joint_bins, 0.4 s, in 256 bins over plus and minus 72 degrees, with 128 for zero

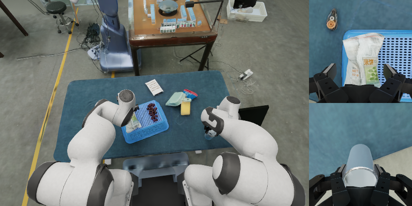R joints -12 -17 -10 -161 -4 131 -44, 285 -362 138, -21 8 -97, -34 -94 -1, 51. L joints 1 -18 -13 -156 12 147 -87, 420 187 197, 19 14 -97, 35 -93 -7, 85. Camera -32 4 1146, 48 0 -88, -2 -100 -2

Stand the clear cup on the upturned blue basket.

142 123 140 133 140 118 145 32 138 123 143 121 130 132 151 254
